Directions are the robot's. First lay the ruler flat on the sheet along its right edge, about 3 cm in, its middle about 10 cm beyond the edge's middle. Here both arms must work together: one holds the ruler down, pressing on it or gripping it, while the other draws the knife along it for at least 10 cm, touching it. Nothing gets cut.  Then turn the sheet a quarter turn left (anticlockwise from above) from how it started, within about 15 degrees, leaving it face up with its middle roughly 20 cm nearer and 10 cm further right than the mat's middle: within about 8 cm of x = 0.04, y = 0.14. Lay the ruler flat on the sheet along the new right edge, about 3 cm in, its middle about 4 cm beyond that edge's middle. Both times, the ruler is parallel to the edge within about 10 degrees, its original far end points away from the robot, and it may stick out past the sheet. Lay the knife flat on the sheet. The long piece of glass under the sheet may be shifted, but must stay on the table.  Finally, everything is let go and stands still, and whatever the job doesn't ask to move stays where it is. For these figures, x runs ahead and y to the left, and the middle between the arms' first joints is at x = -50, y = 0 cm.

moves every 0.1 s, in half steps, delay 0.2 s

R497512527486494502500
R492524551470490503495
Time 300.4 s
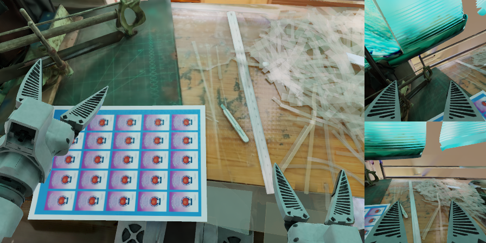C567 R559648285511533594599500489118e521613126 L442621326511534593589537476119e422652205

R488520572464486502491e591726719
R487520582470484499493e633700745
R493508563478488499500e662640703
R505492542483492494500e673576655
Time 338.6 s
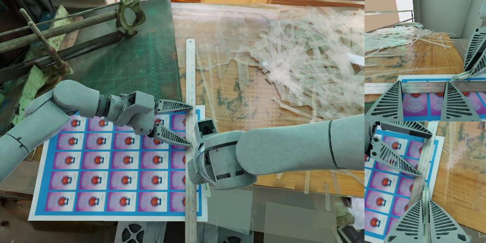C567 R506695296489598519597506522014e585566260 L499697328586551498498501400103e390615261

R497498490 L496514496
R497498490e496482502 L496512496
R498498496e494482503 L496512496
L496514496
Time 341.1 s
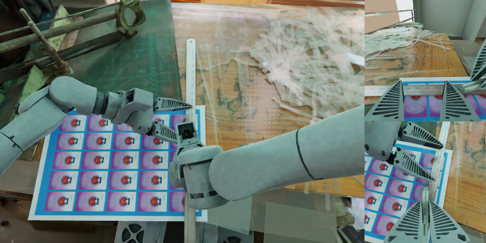C567 R495689298489595529597504522014e575560265 L499693328585553499498501400098e387613261

R481500510506500501490 L496494498
R479500512506500499490e465488514 L494496499498496500500
R474498515508500499490e456486517 L490496499
R472496519510500499490 L486498500
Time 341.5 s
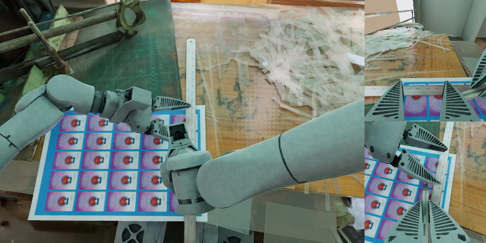C567 R490689299489594533597504522014e571560267 L498691328585553499498501400098e386612260

R476498517510500499490 L488496499498496500500
R473500513508502499490 L488494499
R477498511506500501490 L490498497
R477500513506500501490e467490508 L488500499498496500490
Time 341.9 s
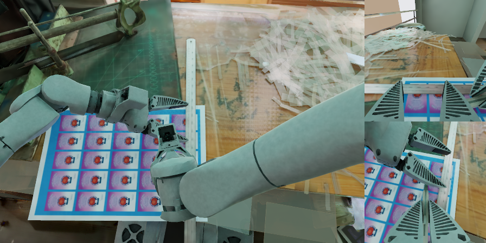C567 R485689301490592538598502521014e563560270 L496689328585553501500501400098e383612258

R476500515508500499490e457490509 L486502498498494500490
R474498519510500499490 L484502498498494500495
R474498517510500499490 L484504498
R470500516508500501490 L482502500498496502500
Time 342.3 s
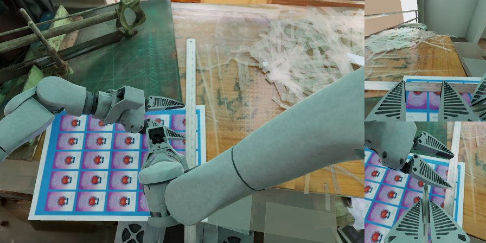C567 R480689303489590541598502521014e558560272 L494689328585553503503501400087e382611257

R477498511 L488500499
R483508510506500499490e468500504 L486502500500496500495
R483516512506500499490e462504506 L482502500500494500495
R485524510 L480500498498494500500
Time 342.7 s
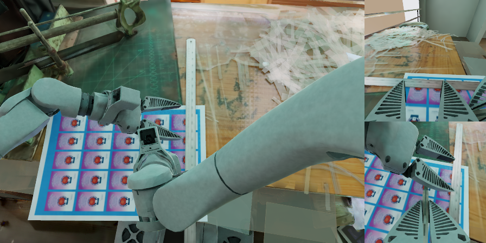C567 R476689305490589545598501521014e552562273 L491689328584554504505501400087e379610255

R487524510504500500490 L482500498498494500500
R495522507 L474502501498492502494
R498518504 L470502499498492502494
R500512504 L472504497498492502500
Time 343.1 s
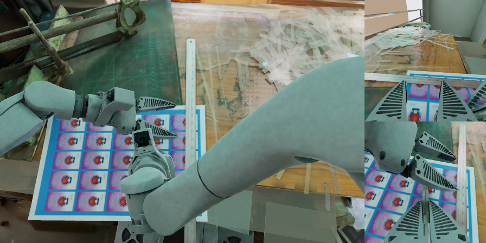C567 R473693306490588547598500521014e547564274 L487688329584554508509501400081e377609253

R501508506e488498501 L472504497498492500494
R503506506e488496499 L470504497498492500494
R503504508 L472504499498492502500
R503502510 L474502499498494502494
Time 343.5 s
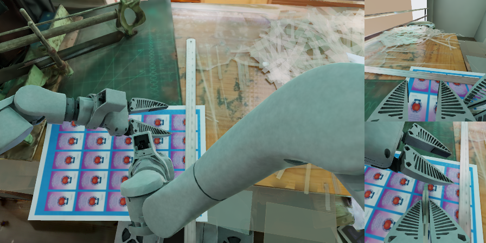C567 R472696305490588547598500521014e545566274 L482688329583554512514501401072e373607250

R505502507 L472502497498492502494
R505502506 L474502499498492500500
R503500506502500500531 L472504497498492500495
R503500506502500500531 L470502499498492502494
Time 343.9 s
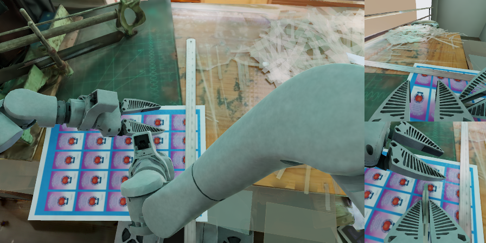C567 R472696306490587547598500521014e544565274 L477688330582555516519501402064e370604247

R504502504502500500526 L473502497498494502500
R502500504500500500506 L472502497498494502494
L470502499498492500494
L474502499498492500500
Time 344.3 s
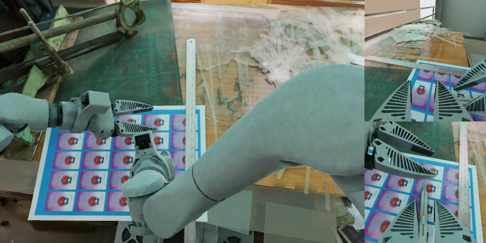C567 R473697306490587548598500521042e544565274 L472687330580556520523501403057e368602244

R498486502 L480504498500494500495
R500474502 L484500498500496500495
R500468504 L484500498500496500500
R503468506 L484498500500496500500
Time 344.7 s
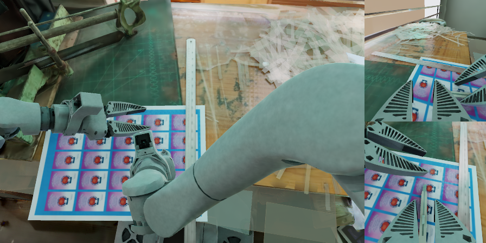C567 R473695306490587548598500521043e545565274 L467688330579557523528500404049e366600242

R503466506 L486500498500496500500
R502476504 L492500499e496508486
R510488513500504500500 L494500499498498500494e498510486
R514494520 L491510491496496500494
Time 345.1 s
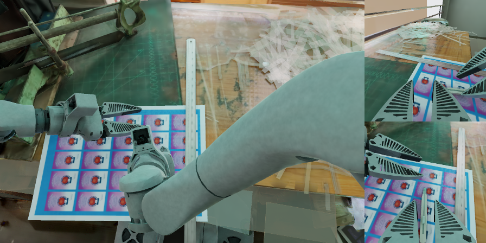C567 R473690307490587548598500521043e547561274 L464687331578557526530501405047e365598240

R515492526498504500500 L489510493
R517494528498504498500 L487504495
R518494530498506498500 L490500499498496500500
R515494528e522504498 L488500499
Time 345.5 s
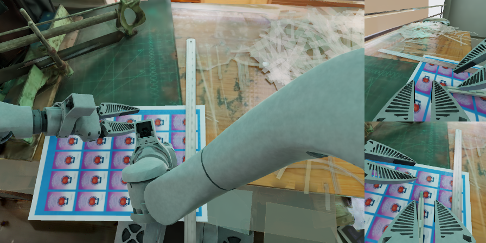C567 R475689311491588547598500519043e549559273 L462687331578557526532500405041e364599238

R513492529498504500500e524506497 L488502497e496506486
R510496517 L490502499500498500500e498510486
R510498517498504500505 L491512493498496500494
R510500521498504500505 L489512493498496502494
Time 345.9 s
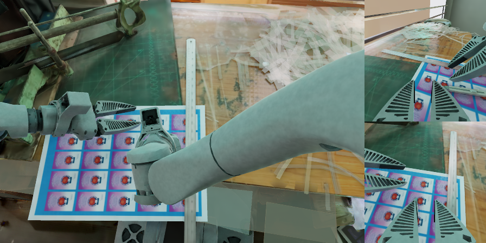C567 R478688316492588547599500517043e552560273 L460686332577557528533501406041e363598237

R513500525 L489504495
R515500524496504500500 L490502497498496500500
R517502524e518512498 L488502499e498508486
R517500526498504500500e518516498 L488504497e498512486
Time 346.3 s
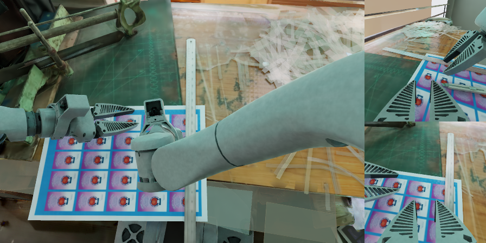C567 R480688321493588546599500515046e554560273 L459687331576557529535501406035e363598235

R515500524498504500500 L489512491496498500500
R513500523 L489510493
R511500523498504500500 L490506497498496502494
R511500523 L488504499498496500494
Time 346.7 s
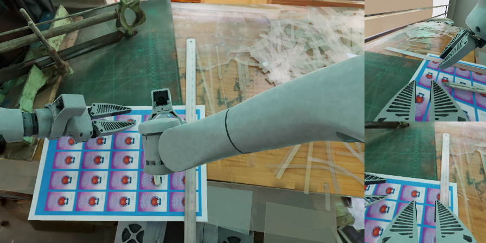C567 R484688326495589545599500512046e557561272 L457686331576558530537501407035e362599233

R513500525496504500500 L488504497498496500500e498510484
R515500522496504500500e512518499 L488502499e498512484
R513500523496504500500e514522498 L491512489496496500500
R515502524496504500500 L489508493
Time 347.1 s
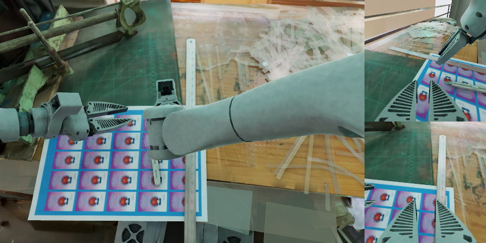C567 R486688331496590544600500510046e558562272 L455685332575558533539501408029e362599232

R515502526498504500500 L489506495
R511500523498504500500 L490504497498498500500
R510500521498504500505 L490502499498496500494e498510484
R510500521496504500505 L490500499500496500494e498514482
